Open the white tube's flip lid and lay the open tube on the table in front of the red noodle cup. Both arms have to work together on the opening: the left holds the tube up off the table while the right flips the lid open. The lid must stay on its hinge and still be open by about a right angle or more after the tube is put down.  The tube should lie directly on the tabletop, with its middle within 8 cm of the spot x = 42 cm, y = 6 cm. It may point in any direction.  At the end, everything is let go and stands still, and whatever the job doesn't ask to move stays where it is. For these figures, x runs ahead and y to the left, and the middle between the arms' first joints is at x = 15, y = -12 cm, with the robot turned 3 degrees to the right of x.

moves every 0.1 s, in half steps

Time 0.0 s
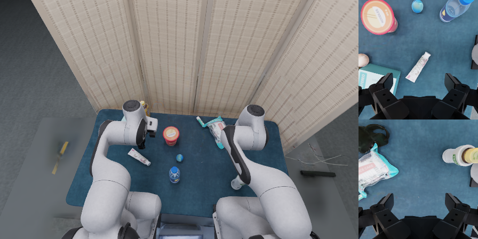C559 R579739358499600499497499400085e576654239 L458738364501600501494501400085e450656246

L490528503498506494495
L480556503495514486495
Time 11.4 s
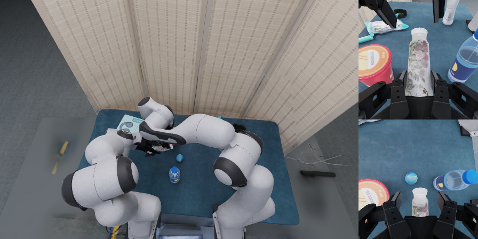C559 R492757369534591476488479403060e556657311 L476774367580559500499500400038e445648289

L496502500
R504496500
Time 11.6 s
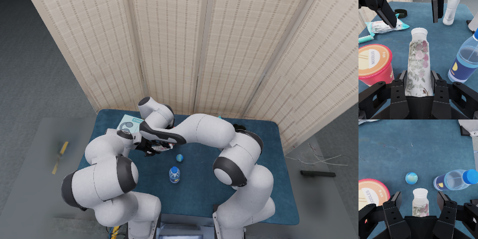C559 R492757369533591476488479403060e556657311 L476774367580559500500500400038e445648289

R502496498
hold
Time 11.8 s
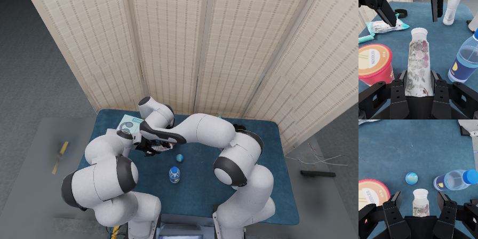C559 R492757369533591476488479403060e556657311 L476774367580559500500500400038e445648289

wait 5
R508510495
R511524491
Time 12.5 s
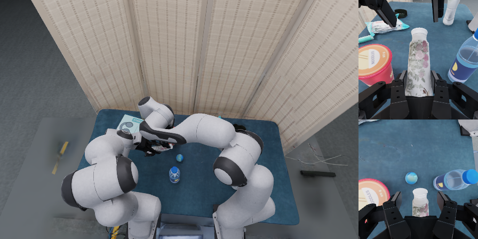C559 R492757369533591476488479403060e556657311 L476774367580559500500500400038e445648289

R515534489
R515540489500500502500
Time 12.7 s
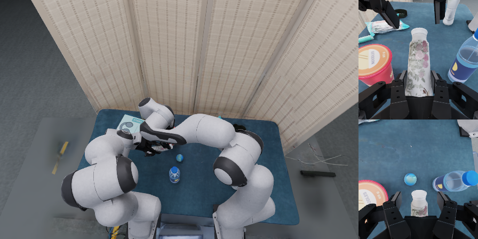C559 R493759368534591475488478403060e556657311 L476774367580559500500500400038e445648289

R513538491
R510530495
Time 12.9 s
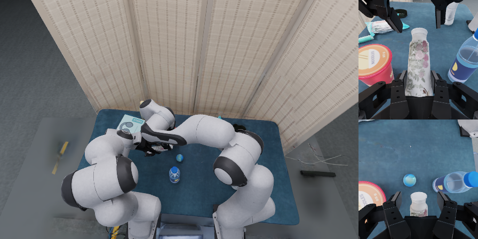C559 R493761367534591475488478403060e556657311 L476774367580559500500500400038e445648289

R508524497
R506522498504500506500
